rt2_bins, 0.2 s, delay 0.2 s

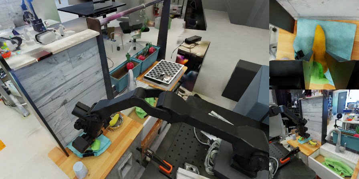R 551 205 37, 29 25 -92, 17 -96 -21, 22. Camera 164 368 676, 45 -61 -65, -80 -59 0

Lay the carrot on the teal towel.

0 128 128 128 128 128 128 128
